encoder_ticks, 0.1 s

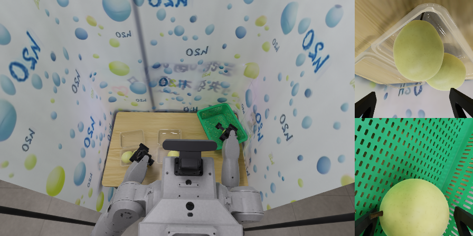R joints 0 -5 -5 105 82 -35 75, 554 -313 58, 45 -13 -88, 67 -60 44, 89. L joints -23 29 -8 -134 -100 -8 88, 359 319 116, 42 40 -82, -83 53 -17, 83. Camera -115 30 1343, 53 2 -85, 3 -100 -1
2052,1986,1987,3244,2986,1650,2901,89,1783,2375,1958,529,911,1959,3055,83

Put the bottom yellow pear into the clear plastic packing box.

2051,2000,1981,3234,2993,1656,2886,90,1783,2375,1958,529,911,1959,3055,83
